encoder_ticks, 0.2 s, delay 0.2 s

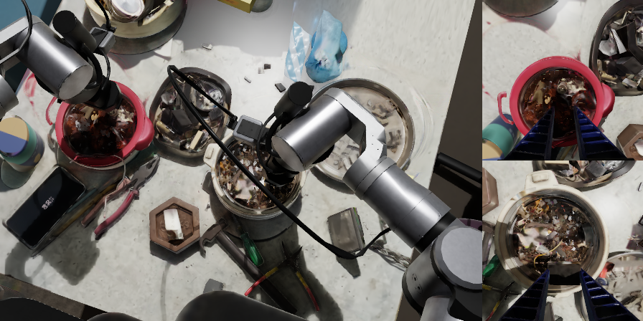R joints -83 -24 72 -68 -80 72 -114, 422 30 111, 3 23 -97, 100 -8 1, 43. L joints -50 77 -52 -86 81 68 67, 417 390 121, 17 -1 -98, -1 -100 1, 29. Camera 141 4 1126, 25 9 -96, 34 -94 0
1103,1772,2862,1273,1135,2863,754,43,1481,2920,1461,1074,2966,2821,2813,29

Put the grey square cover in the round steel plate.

1130,1704,2840,1263,1159,2829,893,32,1481,2920,1461,1074,2966,2821,2813,29
